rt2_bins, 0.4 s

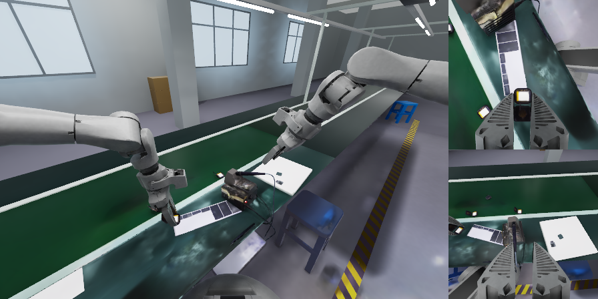R 445 -158 266, 39 30 -87, 60 -80 0, 49. L 303 225 92, 4 -13 -99, -97 -24 0, 46. Base. Camera -117 30 634, 87 0 -50, 0 -100 0

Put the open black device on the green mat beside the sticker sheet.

0 126 133 126 126 130 134 149 122 112 128 128 128 131 167 128 128 128
